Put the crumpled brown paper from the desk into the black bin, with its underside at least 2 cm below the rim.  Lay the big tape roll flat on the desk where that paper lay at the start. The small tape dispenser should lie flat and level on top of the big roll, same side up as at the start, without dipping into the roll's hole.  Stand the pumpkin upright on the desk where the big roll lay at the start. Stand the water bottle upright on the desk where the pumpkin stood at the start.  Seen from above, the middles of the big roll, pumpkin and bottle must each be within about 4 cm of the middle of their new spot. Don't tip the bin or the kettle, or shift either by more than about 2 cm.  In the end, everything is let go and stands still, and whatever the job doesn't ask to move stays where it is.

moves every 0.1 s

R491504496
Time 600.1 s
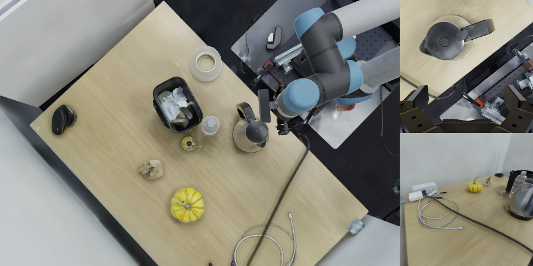C586 R559790287501600498495502600085

R482507492
R464514484500499500500
R448520478500498500500
R432527471500497500500
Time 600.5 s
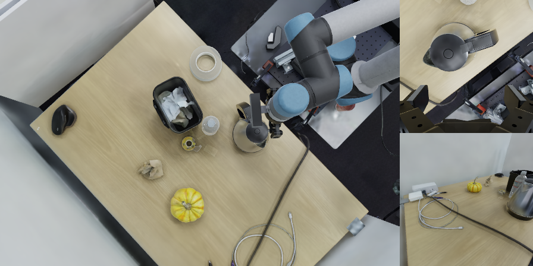C586 R552793284501600498494502600085

R420533466501497500500
R412536462501496500500
R407539460501496500500
R405540459501496500500
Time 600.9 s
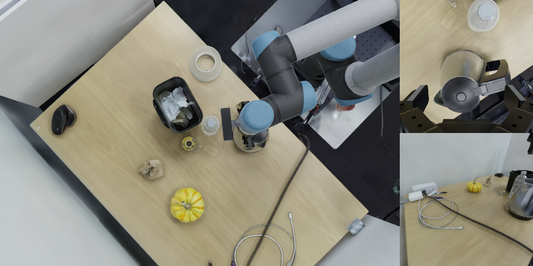C586 R531800275501600499491501600085

R403540459500496500500
R403541458500496500500
R403541458500496500500
R403541458500496500500
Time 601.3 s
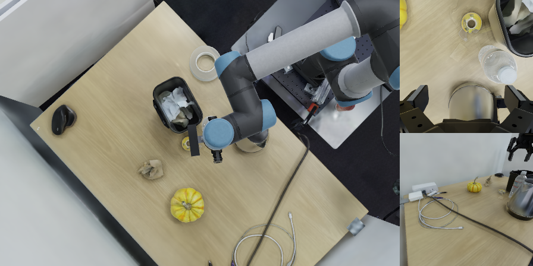C586 R508810265501600499488501599085

R403541458501497500500
R404542458501497500500
R404543459
R405545459501497500500
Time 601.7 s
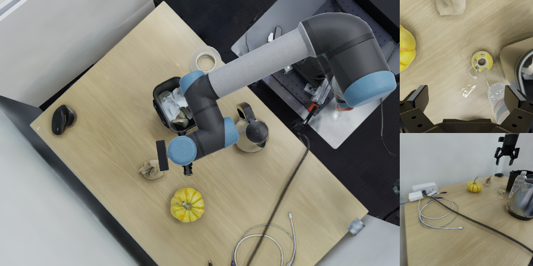C586 R484819255501600499486501599085

R406547459500497500500
R412549462500497500500
R417550464501496500500
R431548470501496500500
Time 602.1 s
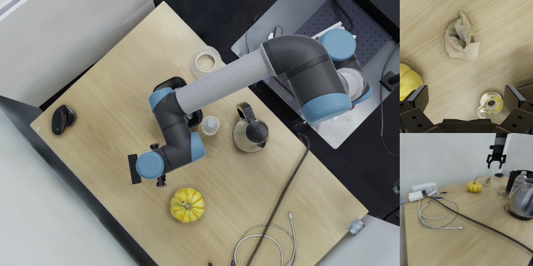C586 R462829246500600499483501599085

R443547475501496500500
R460540483501497500500
R474535489
R486525494
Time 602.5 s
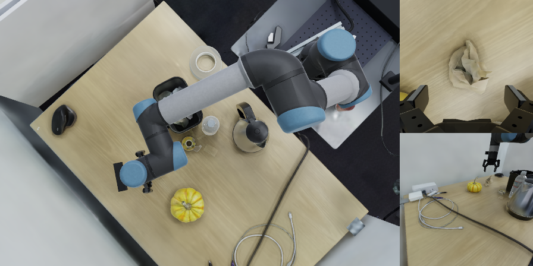C586 R451839241500600500481500598085

R493517496
R497511498
R499507499
R500505500
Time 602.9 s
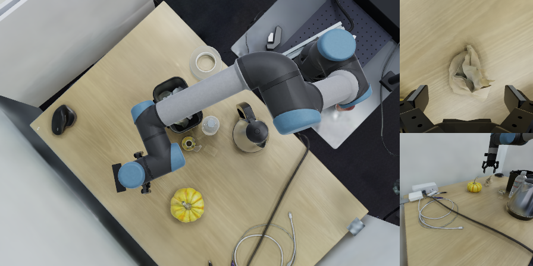C586 R449841240500600500480500598085

R500504500
R501503500
R501502500
hold
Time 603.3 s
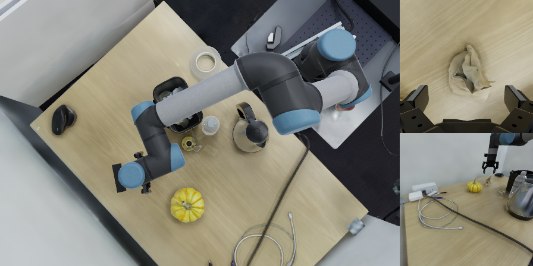C586 R449842240500600500480500598085

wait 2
R503508502
R505515505
R505527505
R505535505
R503539504
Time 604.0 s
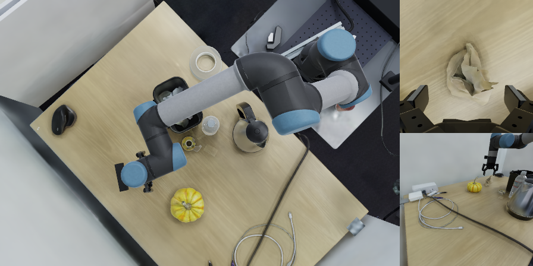C586 R451847241500600500480500598085

R502541503
R501537502
R501531502
R500525502
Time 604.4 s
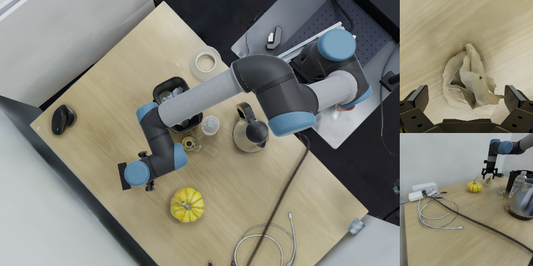C586 R451856241500600500480500598085

R500521502
R500515502
R500510502
R500506502500499499460
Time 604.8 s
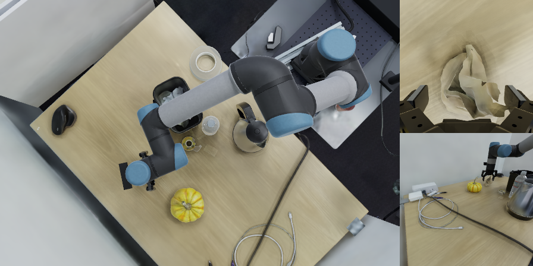C586 R451860241500600500480500598085

R500503502500499499460
R500501502500500499460
hold
R500498500500500500460
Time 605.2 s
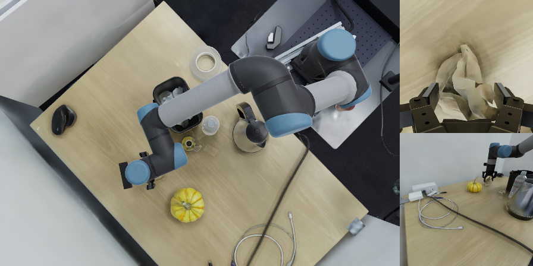C586 R451861242500600500479500598055

R500498500500500500460
R500498500500500500460
R500497499500500500460
R500497499500500500460
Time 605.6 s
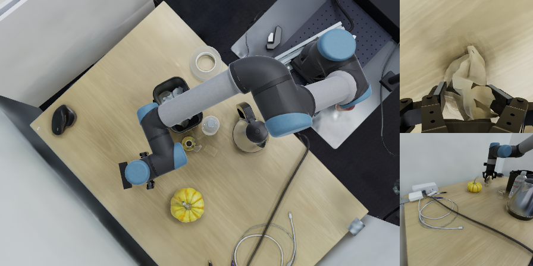C586 R451861242501600500479500598044

R500497499500500500460
R500497499500500500460
R500497499
R500497499
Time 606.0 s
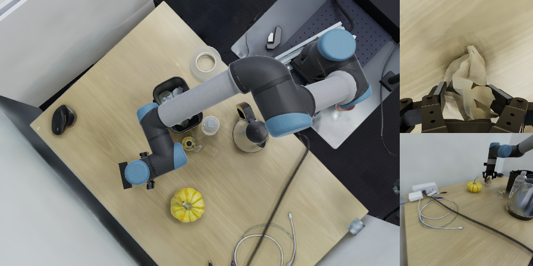C586 R451860242501600500479500598044

R500498499
R500498499
R500498499
R500498499
R500498499
R500498499
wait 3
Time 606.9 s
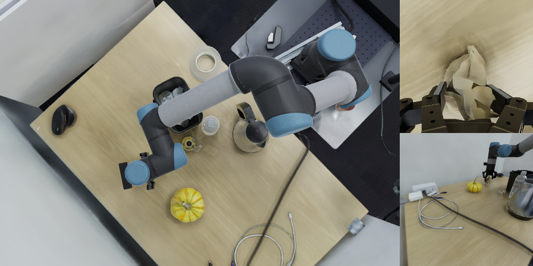C586 R451860242501600500479500598044

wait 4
R500490501500501500490
R500479501500503500490
R501457502500509500490
R501437503500514500490
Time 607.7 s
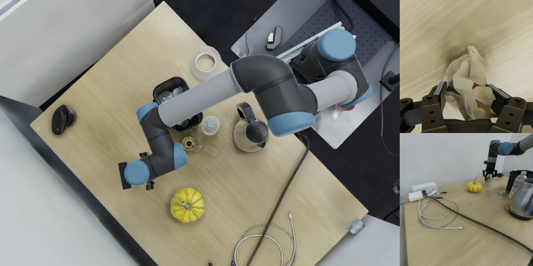C586 R451857242500600500481500598044

R502417508500521500490
R504403513500527500490
R508397524500533500490
R512395533500537500490
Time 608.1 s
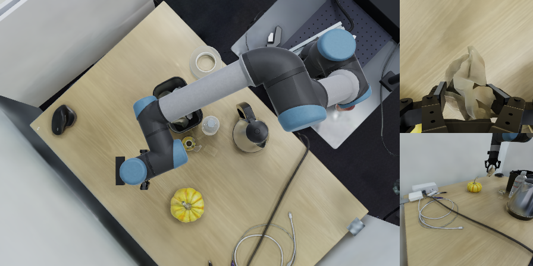C586 R452834244500600500503500600044

R518403550500541500490
R523411563500544500490
R529431579500545500490
R535449590500545500490
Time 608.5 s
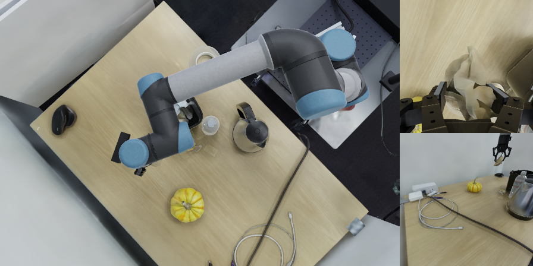C586 R457812258500600500537500593044

R539470599500540500490
R541485604500535500490
R541498606500532500490
R541508606500531500490
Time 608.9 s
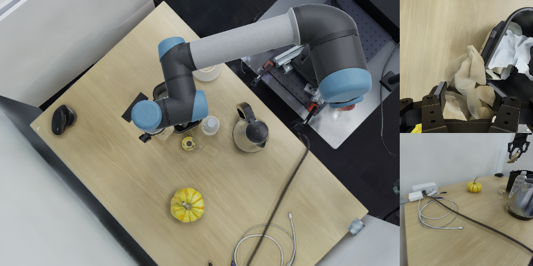C586 R466806282500600500564500577044

R537519593500533499490
R532529580500535499490
R523537556500529499490
R515544536500523500490
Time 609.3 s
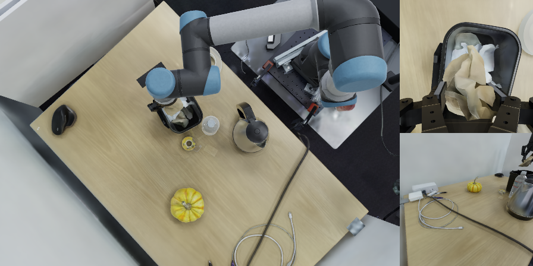C586 R474812302500600500582500557044

R508548520500515500490
R504550510500509500490
R502545505500505500490
R501540503
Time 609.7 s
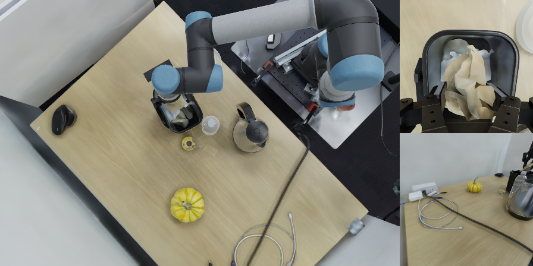C586 R475822305499600500587501549044

R501529502
R501520502
R501513502
R501509502
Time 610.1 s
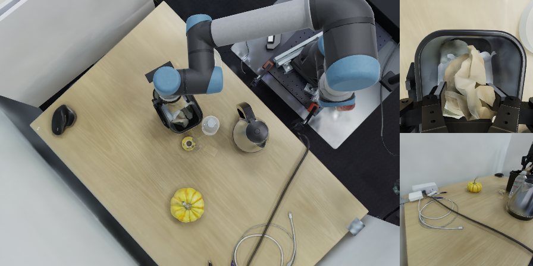C586 R476827305499600500588501548044

R501506501
R500503501
hold
hold
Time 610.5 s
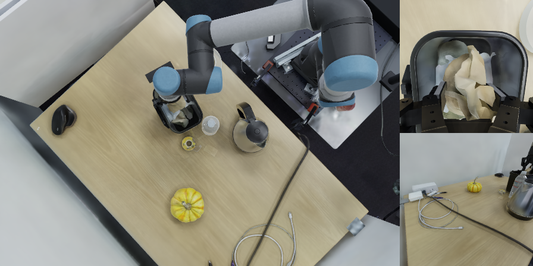C586 R476829306500600500588500548043

hold
R500498500
R500498500
R499498500
R499498500
R499498500
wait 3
R500499500500500500529
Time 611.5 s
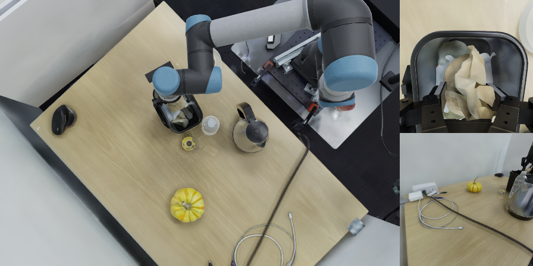C586 R476829306500600500588500548043

R500499500500500500529
R500499500500500500529
R500499500500500500529
R500489500500500500528
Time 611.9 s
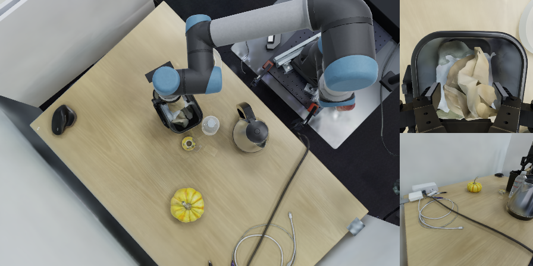C586 R476829306500600500588500548065

R500478500500500500514
R500457500
R500439500
R507427514500502500500
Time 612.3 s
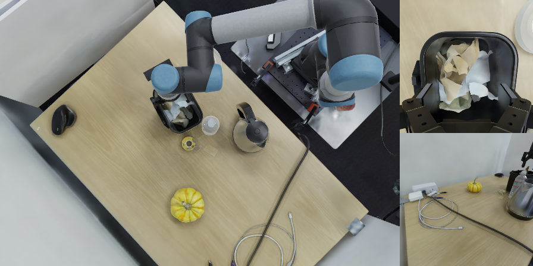C586 R476820306500600500588500548072

R514421529500505500500
R525435553500507500500
R533451572500507500500
R538483583500509500494
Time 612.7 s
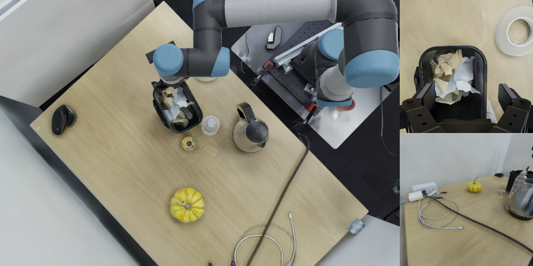C586 R480803317500600500590500544072

R540511587500510500494
R536545576500511499492
R531570564500511499490
R524589548500510499493
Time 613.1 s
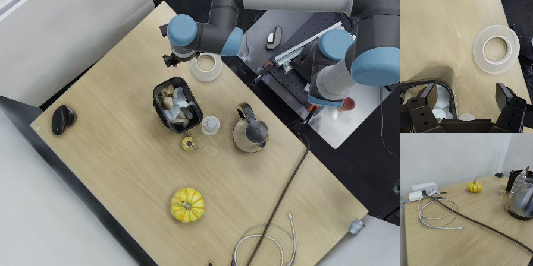C586 R488810336500600500593500536065

R518601535500509500500
R513604524500508500500
R510604516500507500500
R507593509500505499500
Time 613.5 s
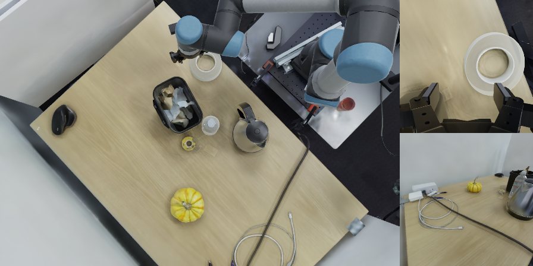C586 R491834343499600500596501529062

R506582505500504499500
R505564502500503499500
R504550501
R503534500
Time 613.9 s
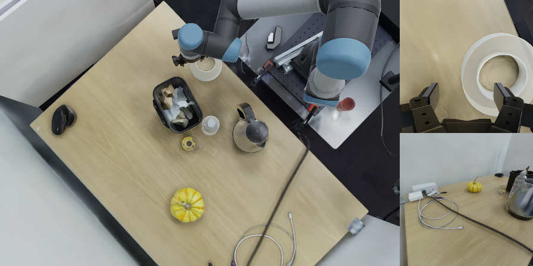C586 R492850344499600500596501527062

R503522500
R503514500
R503509500
R503507500
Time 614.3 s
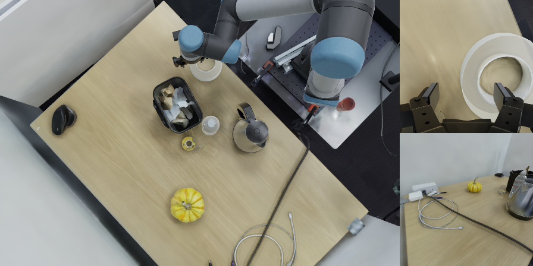C586 R492853344499600500596501526062

R503505500
R502504500
R502503500
hold
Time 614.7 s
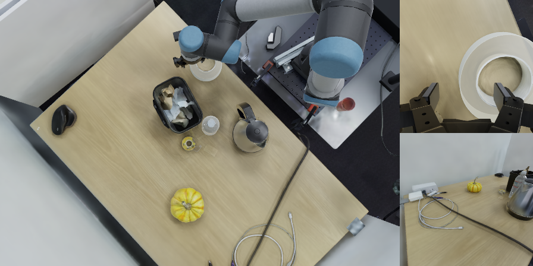C586 R493854344500600500597500526062

hold
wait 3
R500509499
R502519498
R502526497
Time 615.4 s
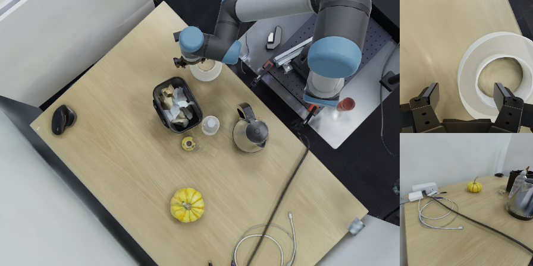C586 R493855344500600500597500526062

R503531497
R502528498
R501525498
R501518499
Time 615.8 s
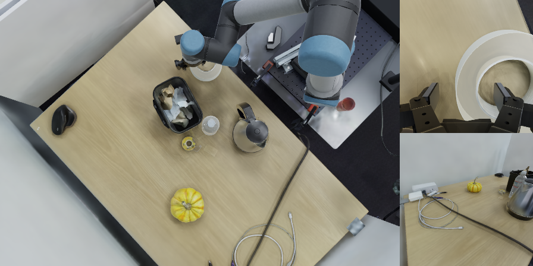C586 R493863343500600500597500526062

R500511499
R500506499500500500460
R500503499500500500460
R500501499500500500460
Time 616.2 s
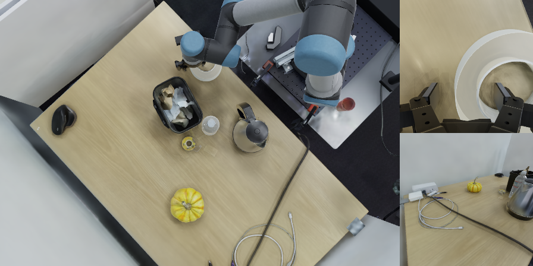C586 R493865343500600500597500526058

hold
R500500499500500500460
R500500499500500500461
R501498499500500500472
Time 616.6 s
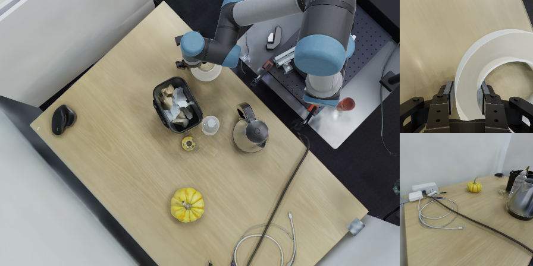C586 R493865343500600500597500526028

R501498499500500500472
R501498499500500500472
R501498499
R501498499
R500498500
R500498500
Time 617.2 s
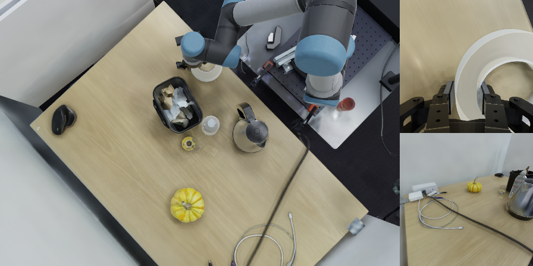C586 R494865343500600500597500526028

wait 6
R499489500
R499479500
R499457500500499500490
R499438500
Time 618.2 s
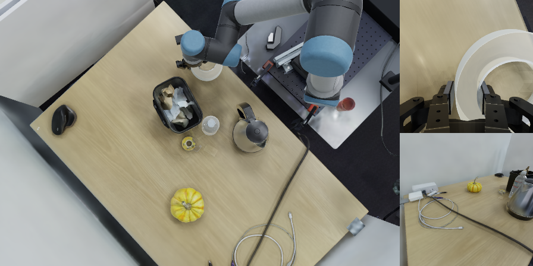C586 R494860343500600500597500526028

R499418499500497500490
R499404498500497500490
R498394494500496500490
R498389491500496500490
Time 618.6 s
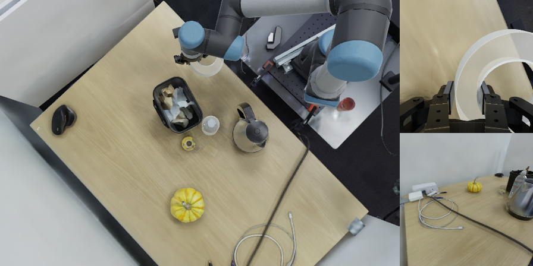C586 R493839342501600500596499528028

R497388482500495500490
R496388475500495501490
R493400456500494501490
R490412440500493501490
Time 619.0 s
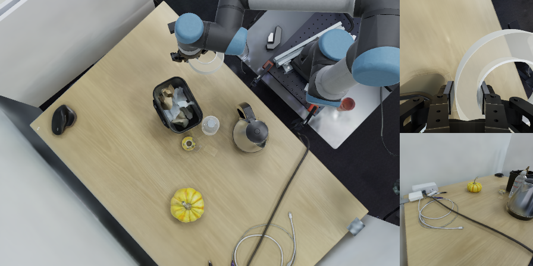C586 R492813336500600500595500532028

R484438422500493500490
R479460408500493500490
R471478400500493500490
R465489396500494500490
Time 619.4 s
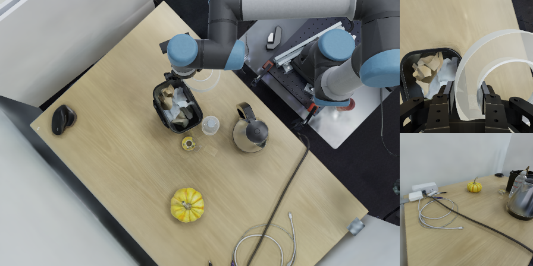C586 R487801316500600500593500538028

R458496395500494500490
R453499395500495500490
R449501397500495500490
R446502398500496500490
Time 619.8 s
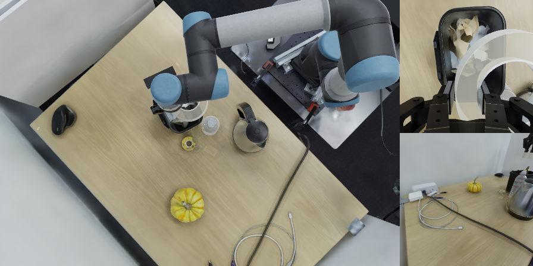C586 R476799292500600500591500542028

R444503399500496500490
R442504400500496500490
R442511401500495499490
R441519402500495499490
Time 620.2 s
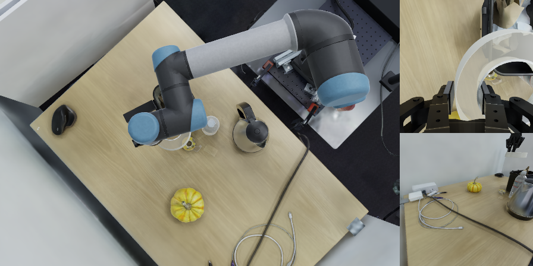C586 R462800268500600500589500545028

R444534407500494499490
R447548412500494500490
R454566423500494500490
R460580433500494500490
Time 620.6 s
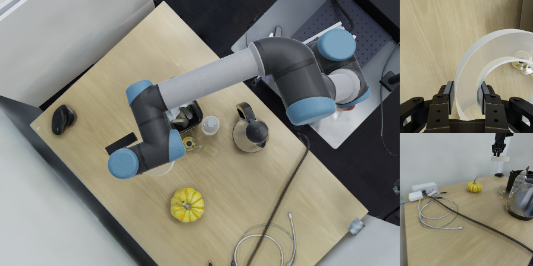C586 R449810247500600500587500550028

R468594447500494500490
R475603458500494500490
R482605470500495500490
R488604480500495500490
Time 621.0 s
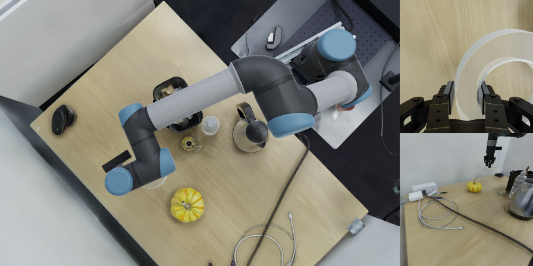C586 R443832236500600500584500554028

R493593488500496500490
R497584493500496499490
R499566497
R500552498
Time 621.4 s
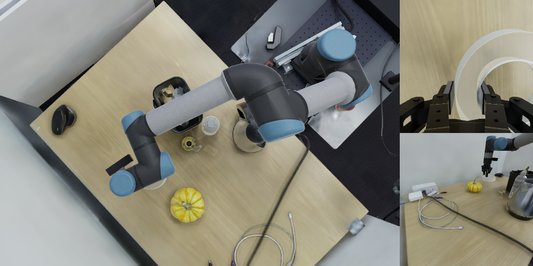C586 R441851234500600500583500556028

R501536499
R501523499
R501515499
R501510499
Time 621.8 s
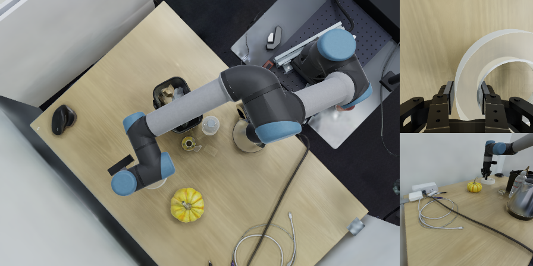C586 R441857234500600500582500557028

R501508499
R501507499
R501506500
R501504500
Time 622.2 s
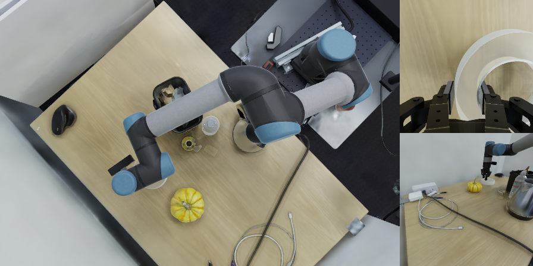C586 R441858234500600500582500557028

R501502500
hold
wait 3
R500504500
R500509500
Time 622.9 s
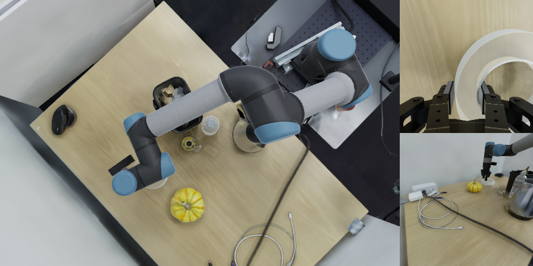C586 R442859234501600500582500557028

R500512500
R500514500
R500514500
R500513500
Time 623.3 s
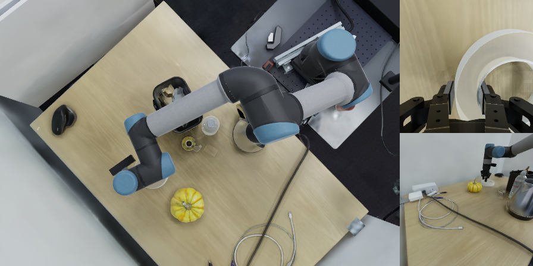C586 R442862234500600500582500557028

R500510500500500500522
R500507500500500500522
R500504500500500500522
R500502500500500500522
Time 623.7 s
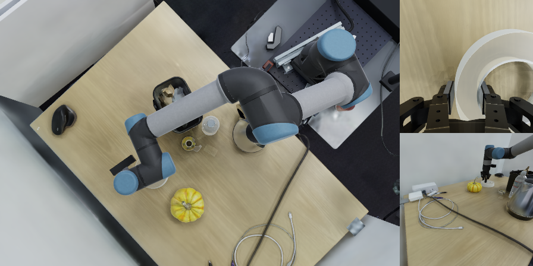C586 R441864234500600500582500557036

R500491500500500500522
R500480500500500500507
R502459499
R503439498
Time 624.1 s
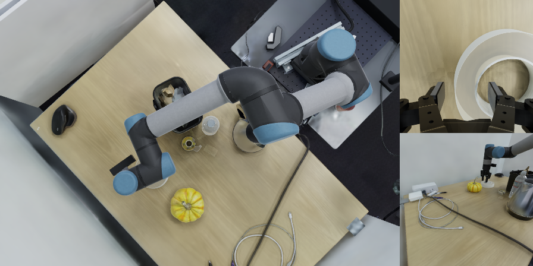C586 R442861234501600500582499557050

R516422490500499501500
R528412483
R547417472
R562426464500498501500
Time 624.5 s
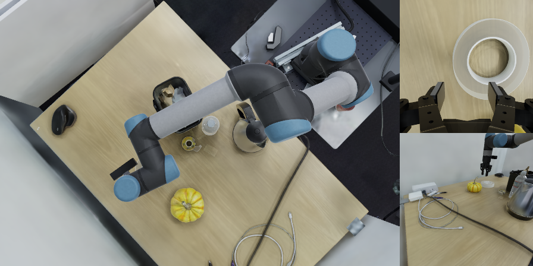C586 R448843230501600500582499558050

R576443457
R586458453
R587472453
R586481454
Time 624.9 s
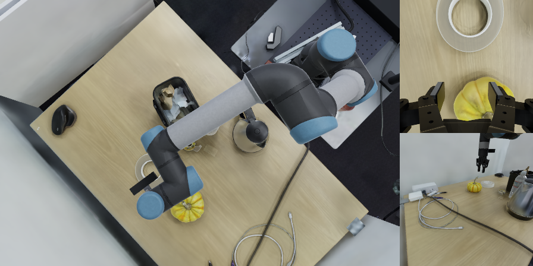C586 R467833219501600500581499559050

R575490459
R565496464500499501500
R548502474
R534506482
